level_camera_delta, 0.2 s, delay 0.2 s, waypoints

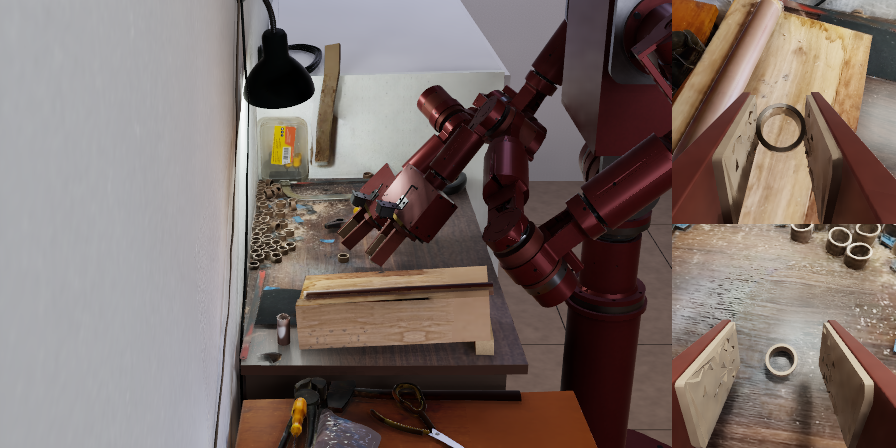R 22 840 1860, -70 71 -11, -16 0 99, 36. L 67 755 1607, -61 77 -18, -26 2 96, 19. Camera 890, 0 40 92, 100 0 0

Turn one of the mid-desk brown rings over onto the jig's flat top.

R500500500500500499499 L501502499500498500487
